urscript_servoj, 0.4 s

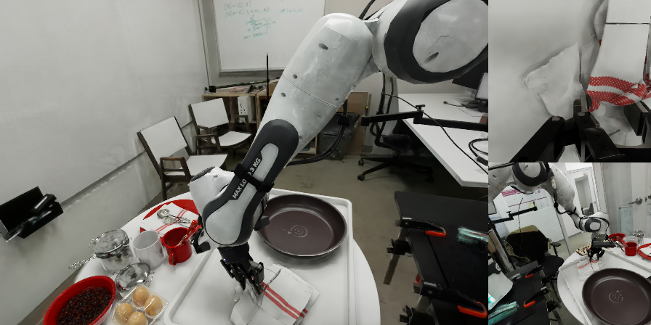R joints 5 60 0 -91 10 131 -75, 568 73 43, -33 11 -94, -89 29 34, 41. Camera 426 452 627, 30 -84 -45, -95 -30 -7
servoj([0.0834, 1.0482, -0.0039, -1.5818, 0.1756, 2.2936, -1.3105])
rq_move(137)

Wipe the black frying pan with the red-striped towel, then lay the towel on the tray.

servoj([0.0874, 0.9384, -0.0098, -1.6581, 0.1801, 2.2596, -1.2869])
rq_move(254)
